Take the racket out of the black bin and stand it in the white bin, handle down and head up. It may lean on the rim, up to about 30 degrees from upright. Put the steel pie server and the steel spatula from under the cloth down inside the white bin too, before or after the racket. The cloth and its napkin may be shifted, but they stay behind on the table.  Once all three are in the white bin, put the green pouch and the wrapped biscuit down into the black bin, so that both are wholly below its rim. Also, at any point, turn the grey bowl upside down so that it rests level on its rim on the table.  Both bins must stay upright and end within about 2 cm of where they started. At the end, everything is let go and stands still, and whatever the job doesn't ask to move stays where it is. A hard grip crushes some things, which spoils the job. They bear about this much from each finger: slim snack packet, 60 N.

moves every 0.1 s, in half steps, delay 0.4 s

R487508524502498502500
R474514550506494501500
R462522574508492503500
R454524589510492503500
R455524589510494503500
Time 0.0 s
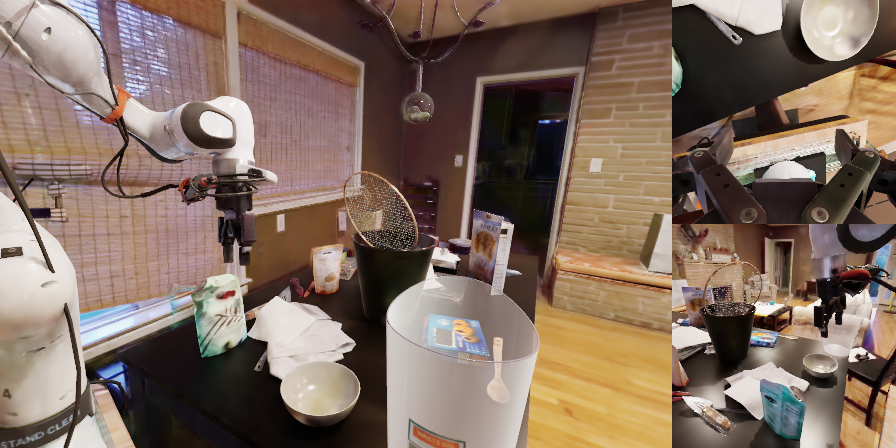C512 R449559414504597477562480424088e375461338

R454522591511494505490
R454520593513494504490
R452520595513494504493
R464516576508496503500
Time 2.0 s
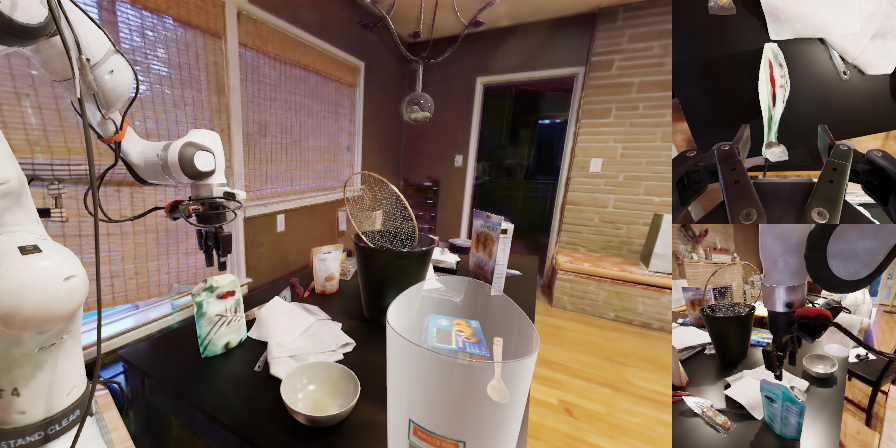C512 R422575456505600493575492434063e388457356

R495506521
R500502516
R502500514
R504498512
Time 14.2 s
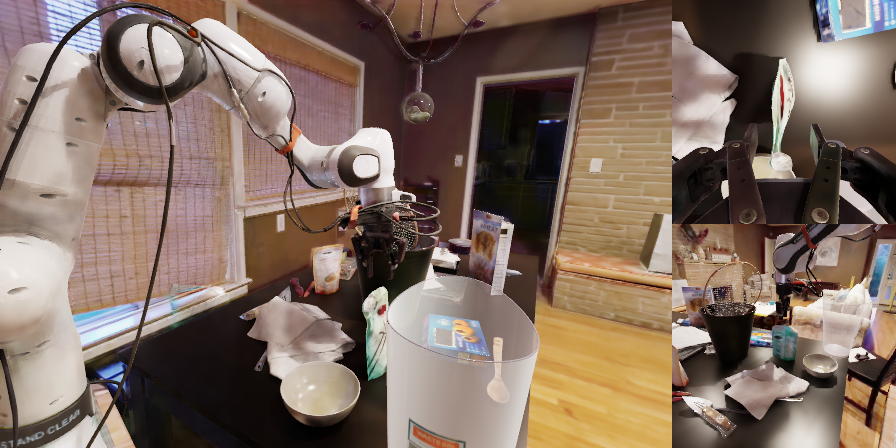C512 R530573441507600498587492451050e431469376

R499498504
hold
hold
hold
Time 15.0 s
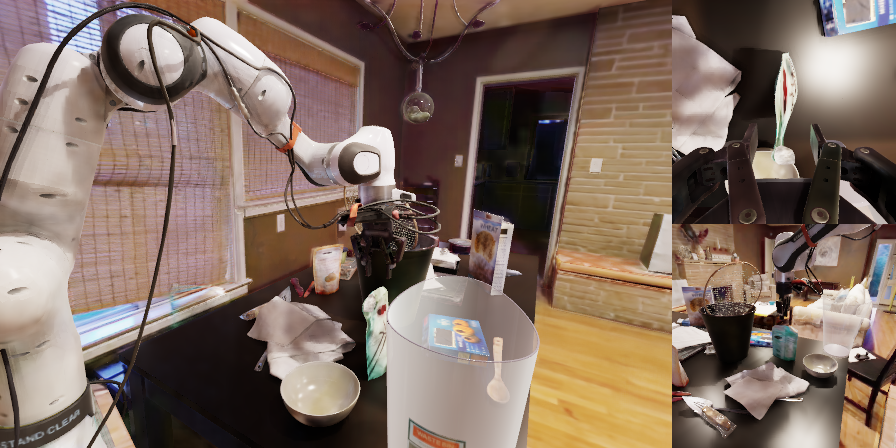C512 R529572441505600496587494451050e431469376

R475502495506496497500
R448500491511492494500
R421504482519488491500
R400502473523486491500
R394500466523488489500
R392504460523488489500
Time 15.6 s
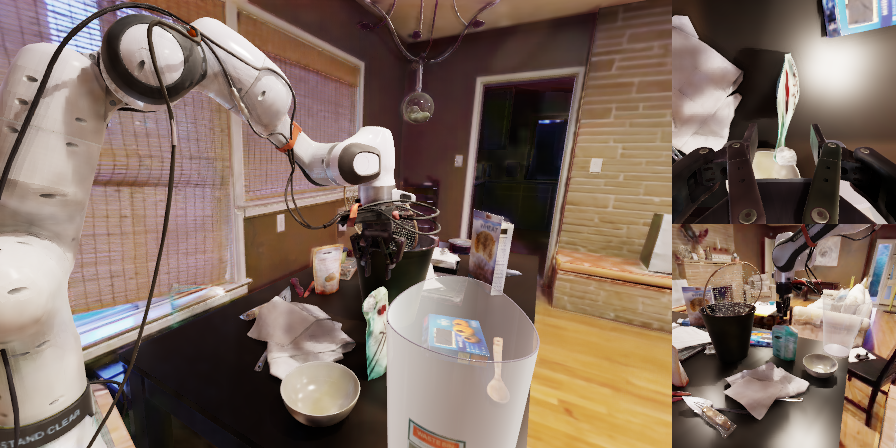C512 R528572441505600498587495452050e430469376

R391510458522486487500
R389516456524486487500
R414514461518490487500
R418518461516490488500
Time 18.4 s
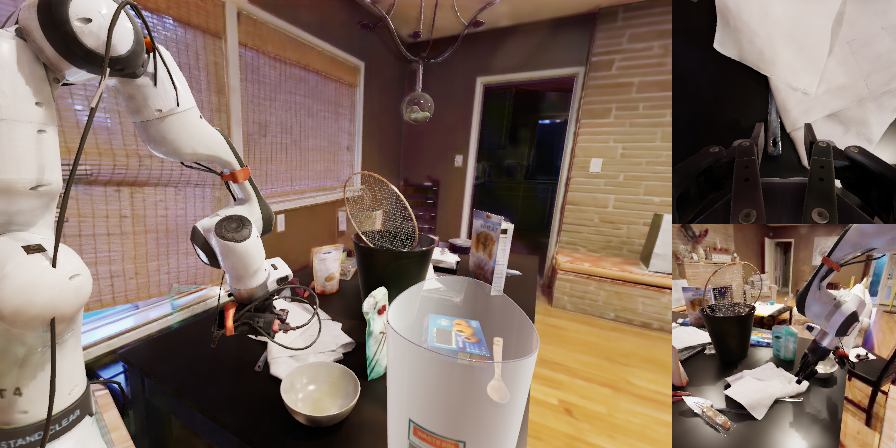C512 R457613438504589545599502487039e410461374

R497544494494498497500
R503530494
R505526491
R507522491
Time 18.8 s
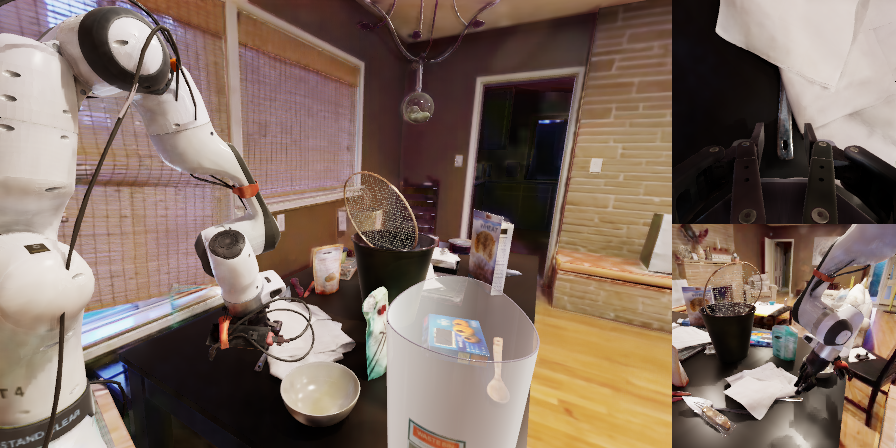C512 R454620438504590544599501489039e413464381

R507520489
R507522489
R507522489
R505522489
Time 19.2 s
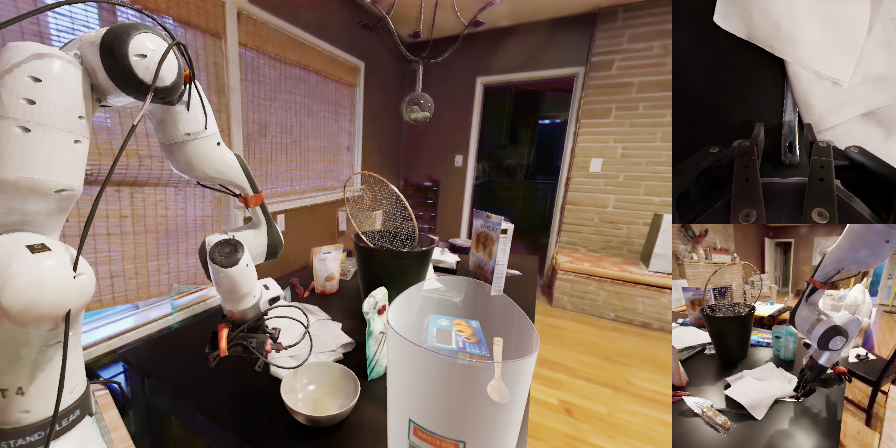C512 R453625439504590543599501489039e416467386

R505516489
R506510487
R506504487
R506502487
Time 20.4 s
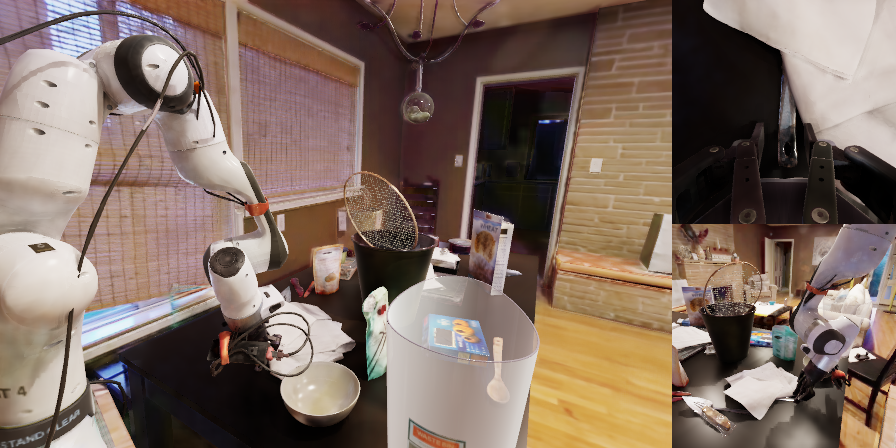C512 R454629439504590543599500489039e418469389

R499500496
hold
hold
hold
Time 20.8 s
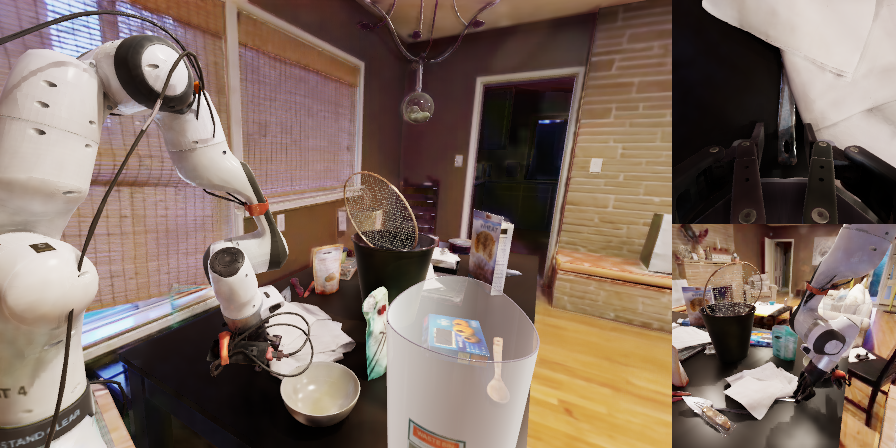C512 R454629438505591542599500489039e418469390

R498502500
R498506500
R498508500
R500512500
R502514500
R502516502
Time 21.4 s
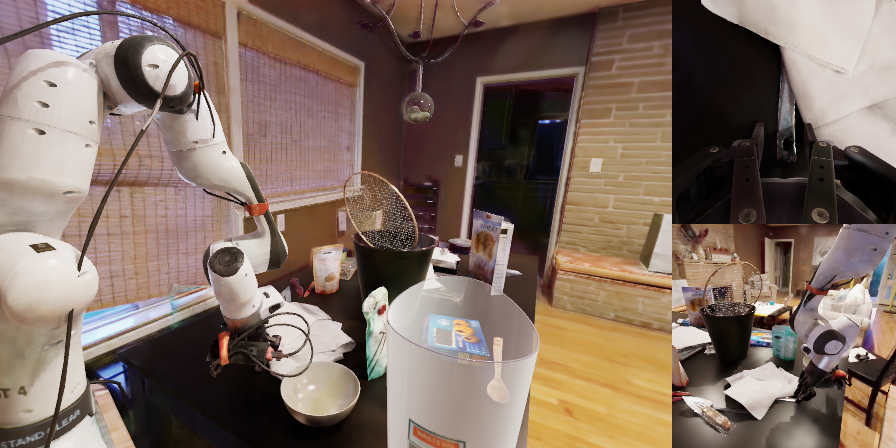C512 R454629438505591541599500489039e418469390

R503516506e493510523
R503516510e489510526
R501516510
R499516508
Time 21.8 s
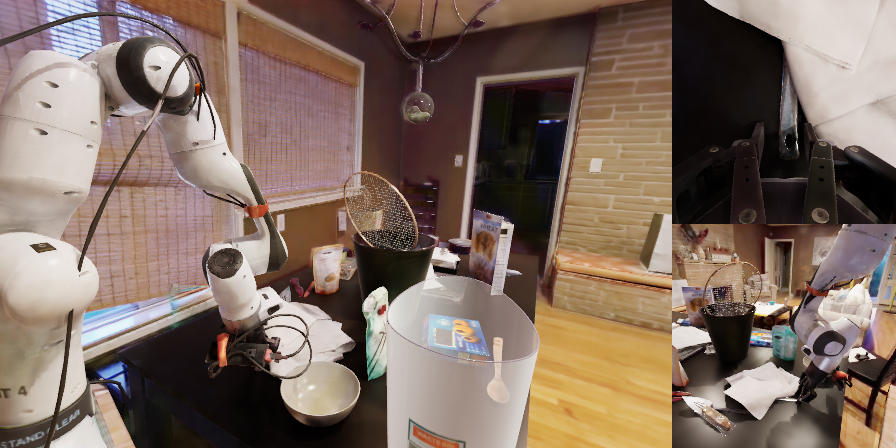C512 R453630437505591541599500489039e418470390

R499516508
R499516506505502505500
R499516506505502505461
R499516506503502506461
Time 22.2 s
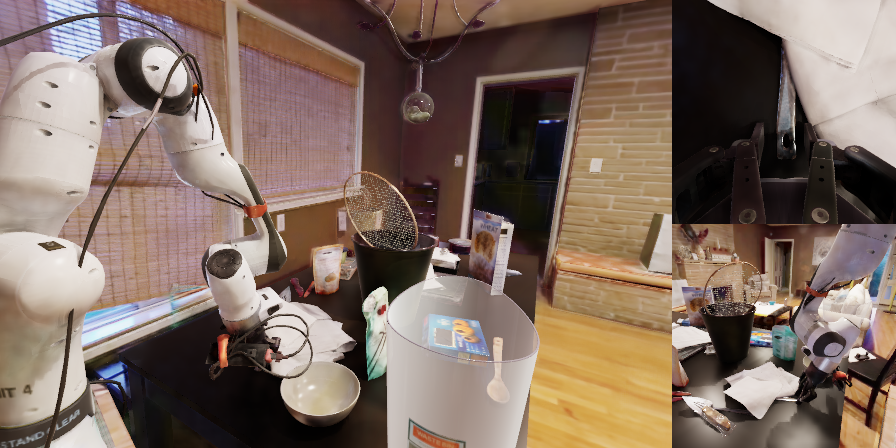C512 R454631437506591540599498490039e416470392

R496514503501500504464
R496516503501500504474
R496510499501500504482e503504508
R496510499501500504482
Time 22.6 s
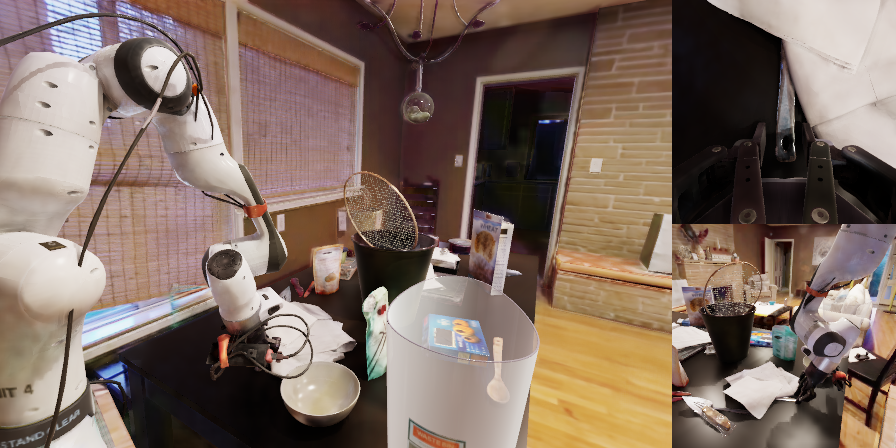C512 R454630437506591541599498490031e416470392

R496510499501500504482
R496510499
R496510499
R496510499
R496510499
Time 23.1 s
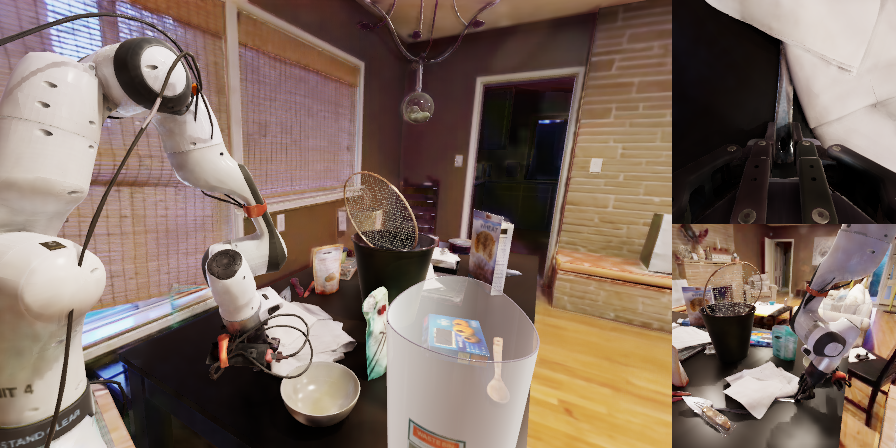C512 R454630438506591542599498490017e416470392

R495488493
R494468487
R495442480
R497418476501500504490
R504406481501498506490
R507404491501498506490
R510412497501496508490
R512424500499496510490
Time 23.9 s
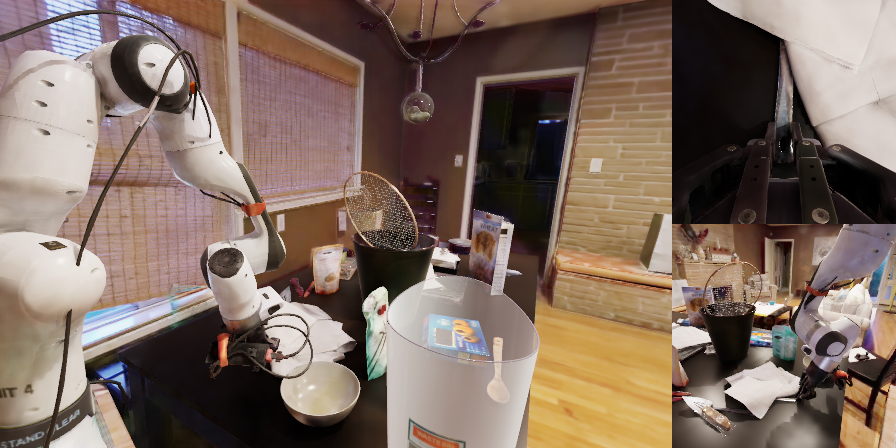C512 R454629436504591540600500490017e415469390

R514432500497496510490
R512438502498496512490
R508436503496496515490
R508434501494496515490
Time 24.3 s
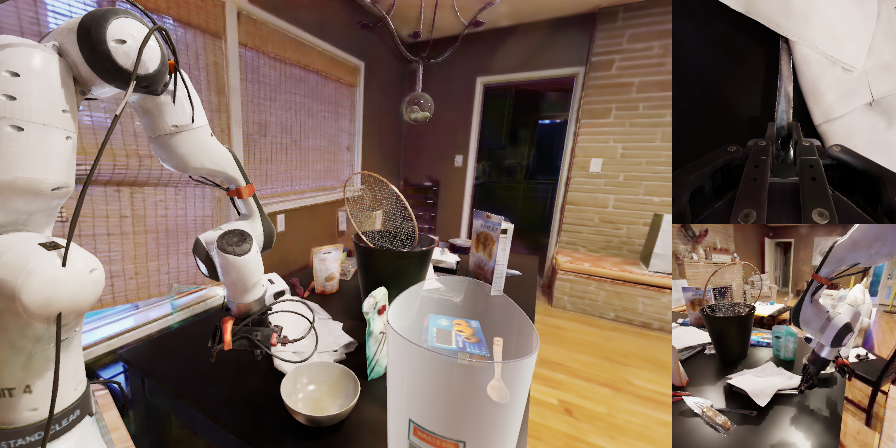C512 R455620435500592538600504493017e411464381

R508426499492496513490
R506418497490496513490
R501404492484498512490
R500392488479498511490
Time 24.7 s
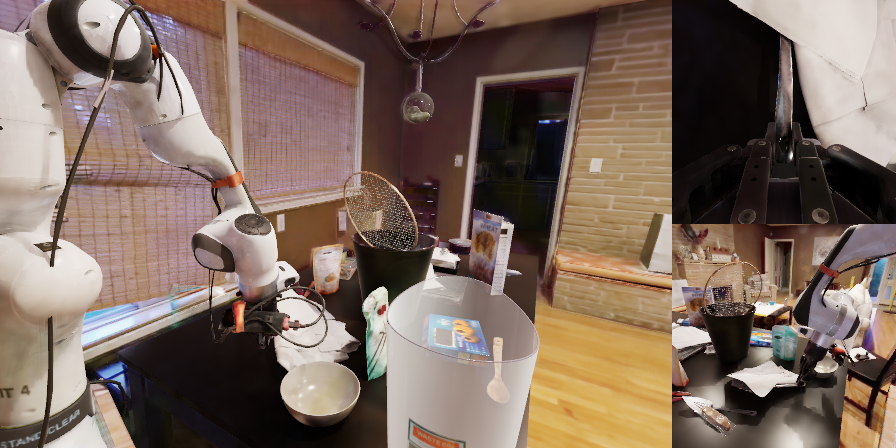C512 R458613436493594534600508496017e410461374

R502370484471500506490
R503354477464502503490
R500340470457502498490
R497332464453504492490
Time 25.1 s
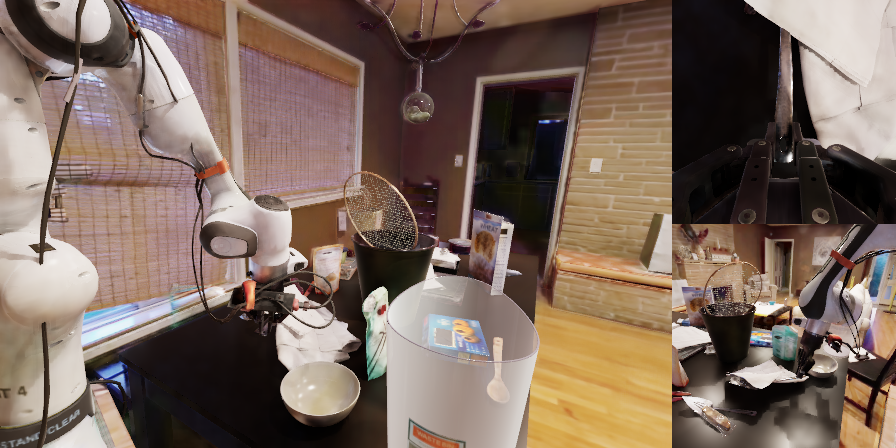C512 R458603436485596524599516499017e406459364

R494330456448506487490
R494330452445506483490
R493334448447506479490
R493338446446508477490
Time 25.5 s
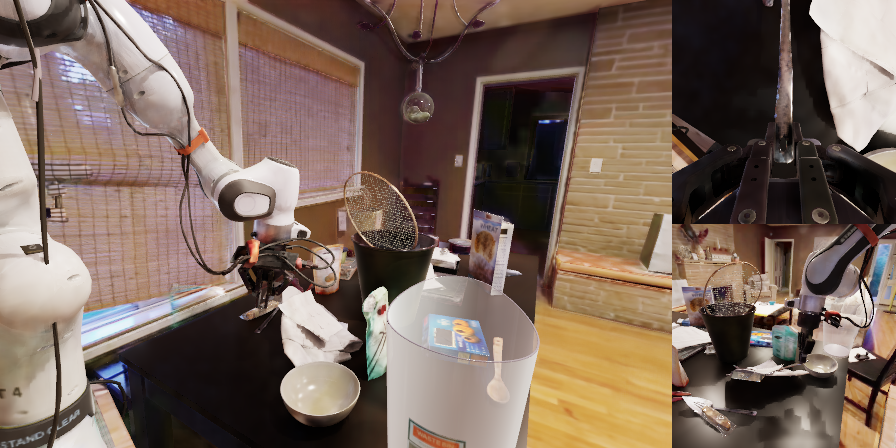C512 R457586434482598508598519498017e400457355

R497356448452508476490
R500370452456508476490
R509410462469508482490
R515446474480508487490
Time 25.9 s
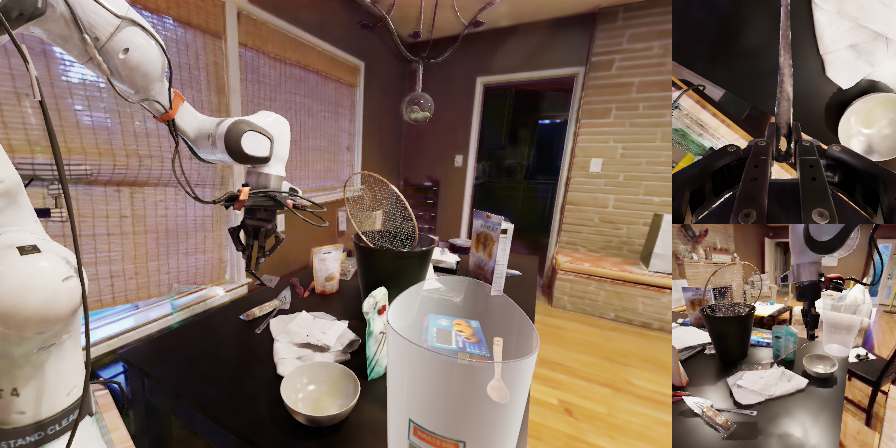C512 R453563429486598484599513495017e393457349

R520472481488506489490
R522484483491506491490
R522486485493506491490
R520486487493506491490
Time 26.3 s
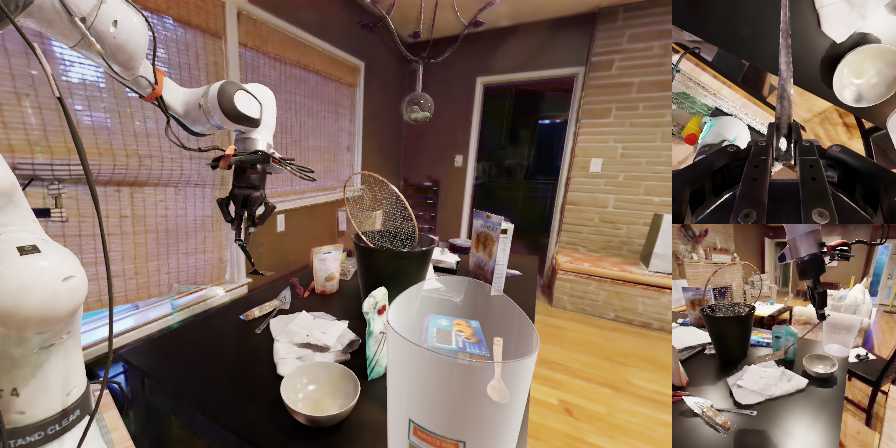C512 R449546424493594467600505492017e390457348

R515488492495504493490
R510490497497502494490
R504494499
hold
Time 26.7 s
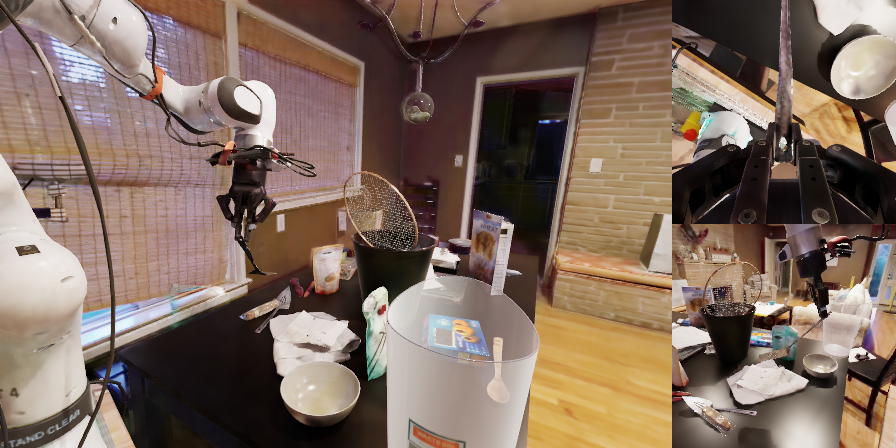C512 R450545423494593464600503491017e390457348

hold
hold
hold
R509492495502510500490
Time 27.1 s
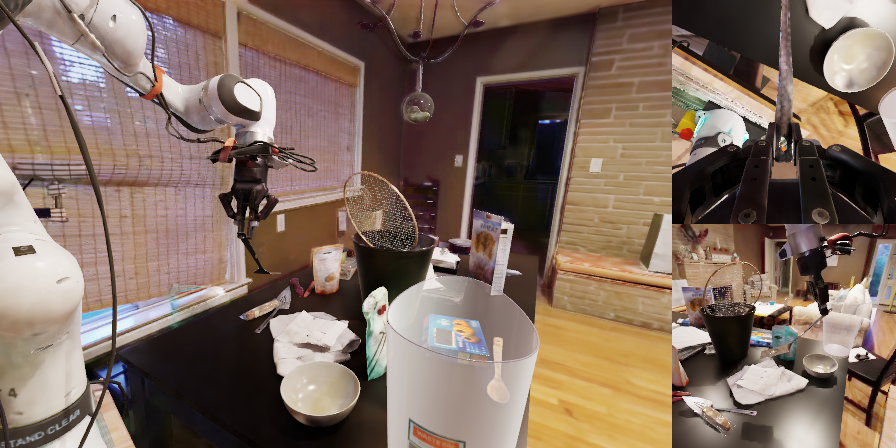C512 R452543422496593463599500490017e389457349

R516484488504520499490
R528470480506532499490
R535462475510542501490
R538454471512550500490
R536450471514554502490
R534448471516556502490
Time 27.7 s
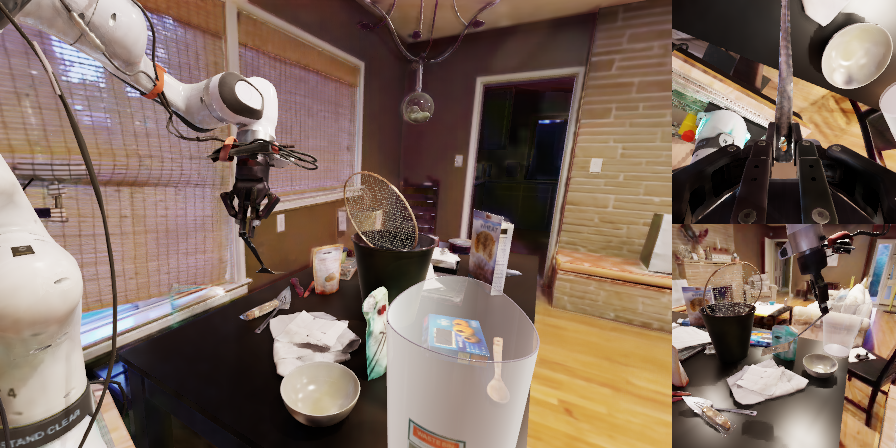C512 R454542421495593463599499484017e389457349

R532448471516556502490
R530448472516556500490
R531448474516556500490
R531448476518556500490
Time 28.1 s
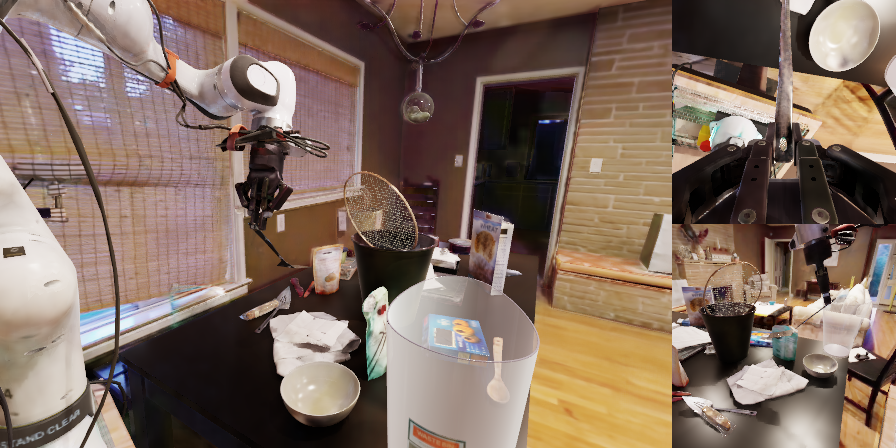C512 R461536416489594468592497461017e389457349

R533448475518556502490
R535450475518558502490
R535450477518558502490
R537450477518558502490
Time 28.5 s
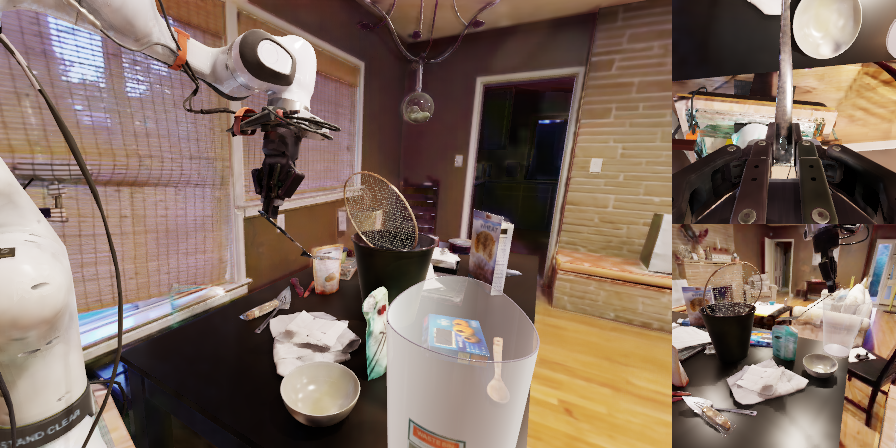C512 R469529410484596476578498437017e389457348

R537450479518556502490
R539450479518556502490
R542452480516556502490
R544454480516556502490
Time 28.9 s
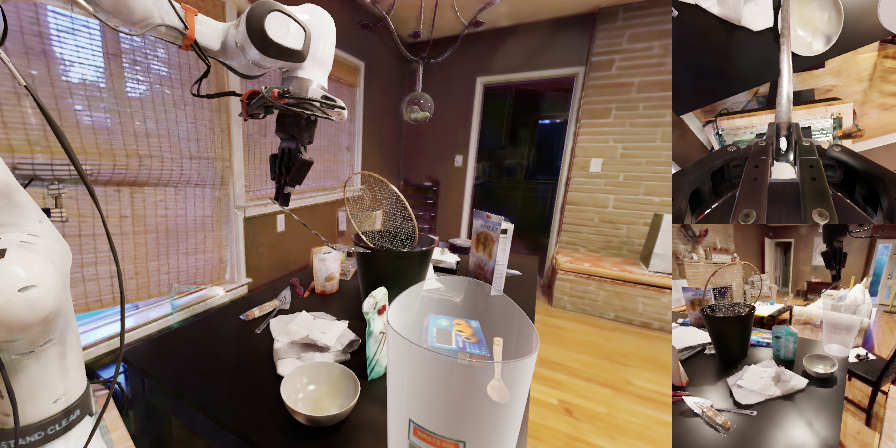C512 R476521404480597488556501417017e389457347

R548458481516556502490
R552462483517556504490
R554466483517556506490
R558472482517556508490
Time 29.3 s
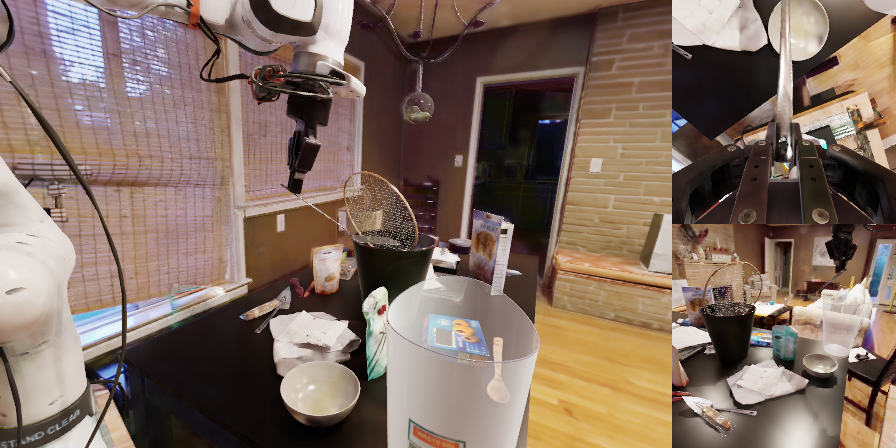C512 R482514399480598500531506405017e389457347

R560476482517556508490
R562484484517556510490
R567490485517556510490
R571500486518556512490
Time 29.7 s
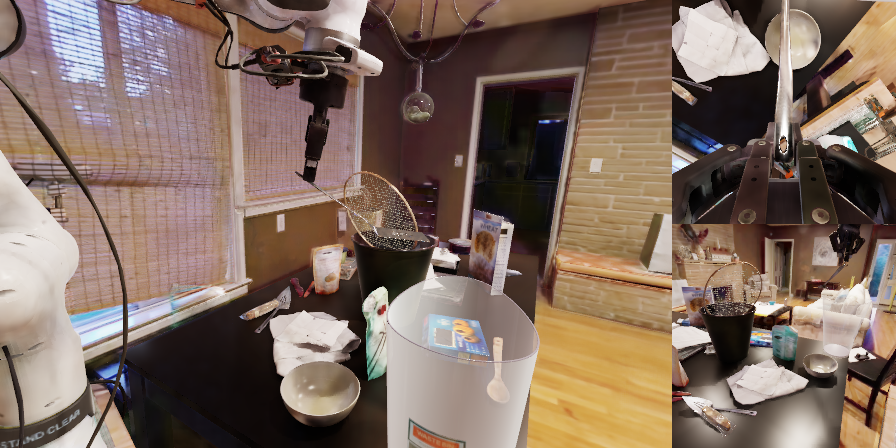C512 R490509394482598510503511401017e391457347

R575508486520554511490
R579520485520554513490
R580528483520554513490
R580536483518556516490
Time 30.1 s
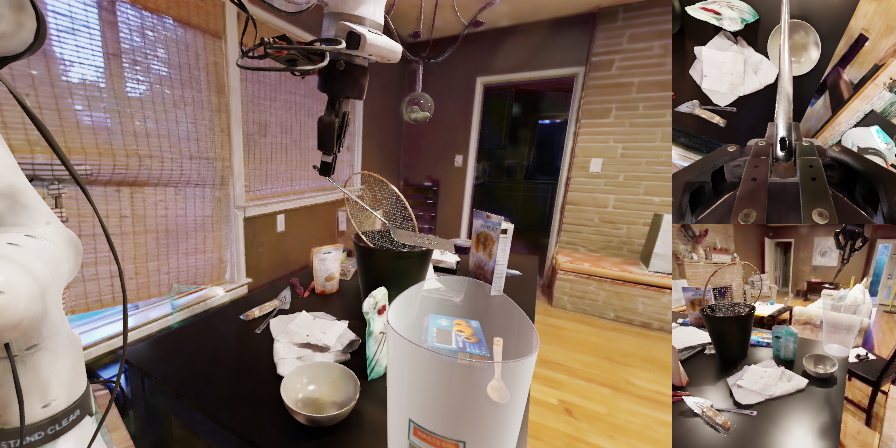C512 R498506389482596521474516405017e395457348

R582542483518556516490
R582548483519554518490
R582552481521554517490
R582554481521554519490
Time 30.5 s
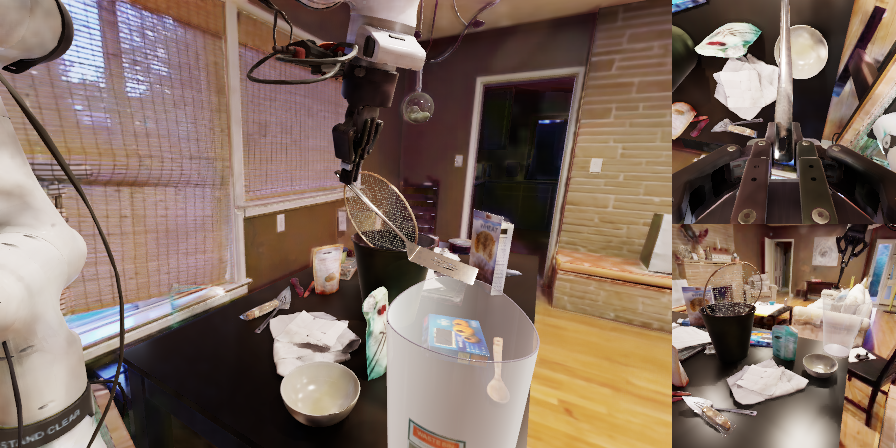C512 R507510384483593532448519416017e401457349

R584556479521554519490
R584558481521552519490
R584562483523552519490
R564544493518538514490
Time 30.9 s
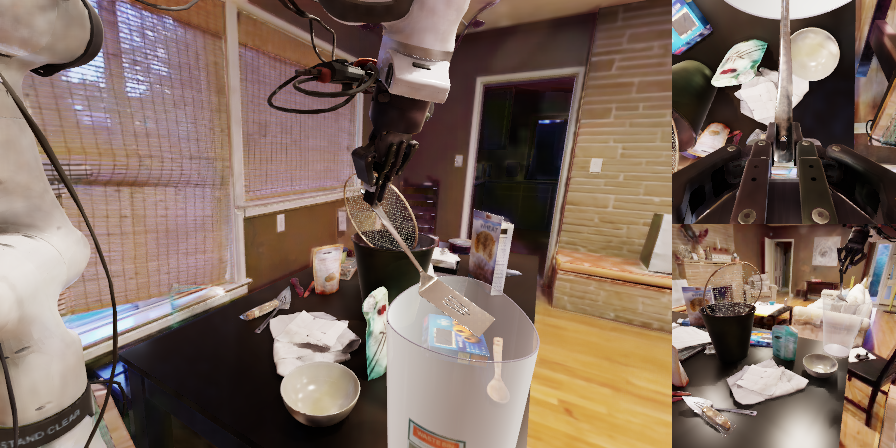C512 R517517380484589542427518434017e409458350

R562548494516538512490
R564550497516540514490
R556540498513534510490
R554554497512536511490
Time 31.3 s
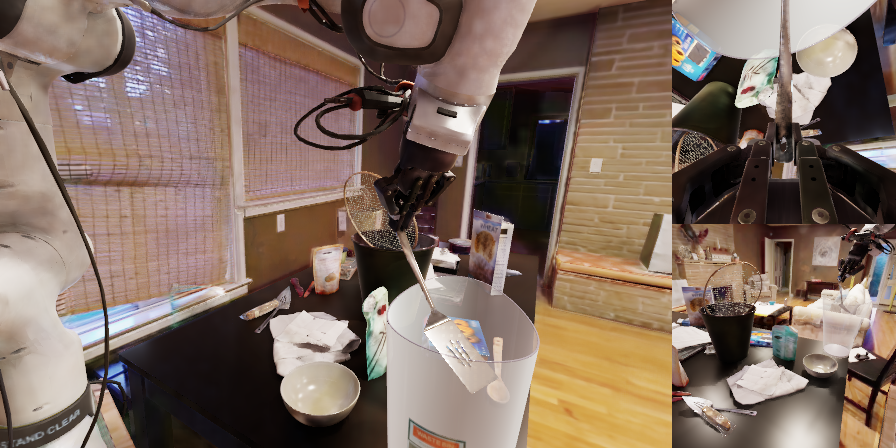C512 R527527375486583554411514456017e418460351

R556564498512536511490
R555566501512536511490
R549576502510536511490
R545584502508536511490
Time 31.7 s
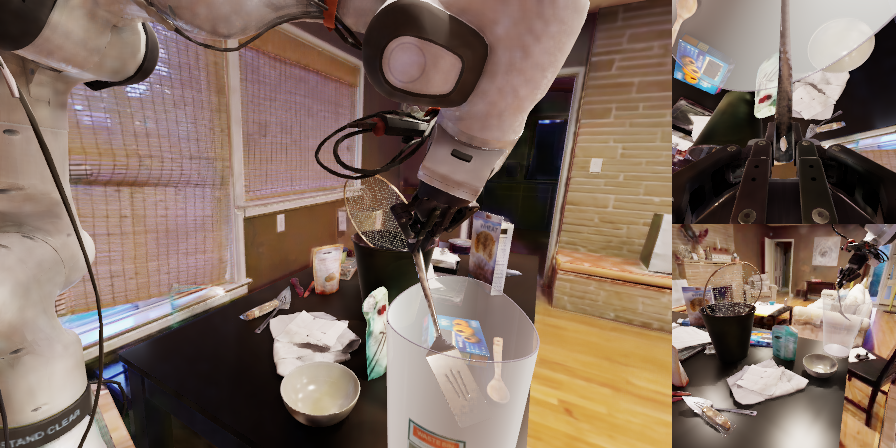C512 R535536373490579561404508473017e425463351

R543586502506536511490
R539590503503534510490
R535592503503534508490
R529580504503528506490
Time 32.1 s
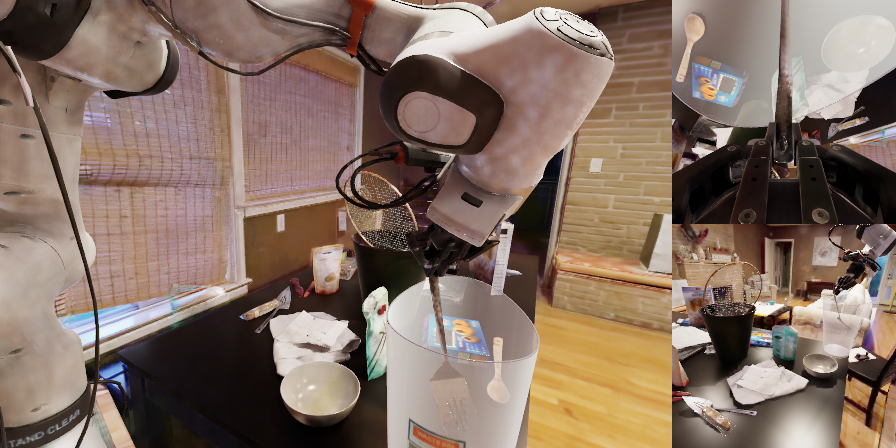C512 R541545373494577564401503486017e431465352

R521576507501524504490
R517574510501522504490
R513564510500518502490
R510556511500514500490
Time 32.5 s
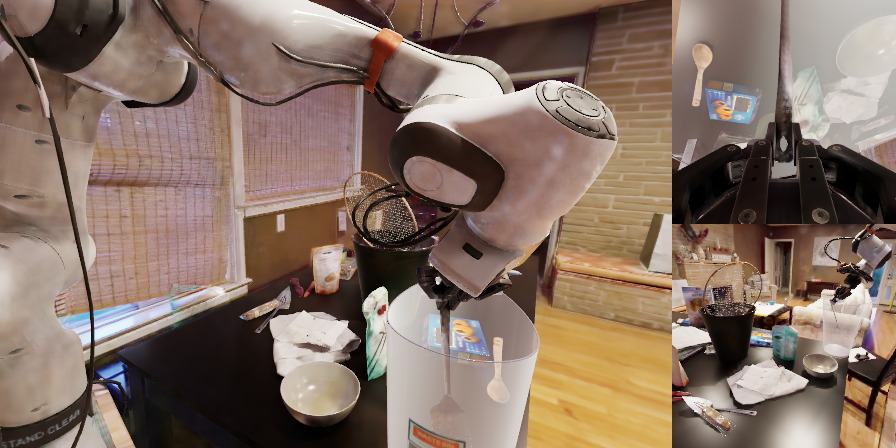C512 R546558372498576565400498500017e436468353

R505536509502510498490
R503518508502508498490
R503506508501506496490
R503500508501506496490
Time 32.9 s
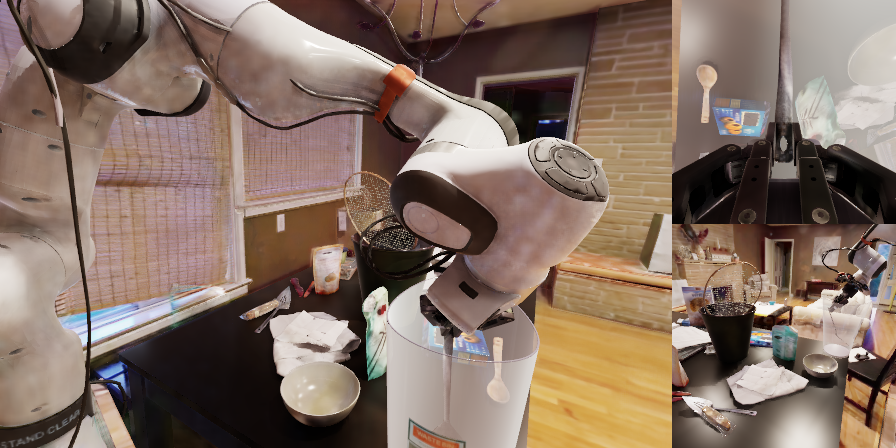C512 R549569372501576564400495507017e440471355

R503498508501506496515
R503498508501506496515
R499500506501504496515
R494500503500502498508
